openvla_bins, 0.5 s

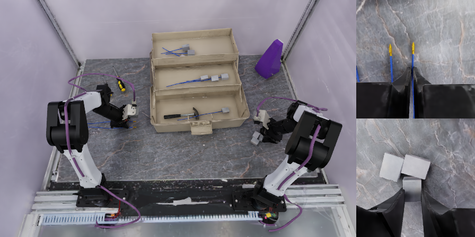R 383 85 1008, -49 27 83, 34 -82 47, 24. L -237 34 1056, 61 39 69, 3 86 -52, 1. Camera 943, -2 -50 -86

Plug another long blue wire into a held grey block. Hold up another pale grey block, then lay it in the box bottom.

127 120 113 136 132 125 0 127 119 113 138 127 128 0
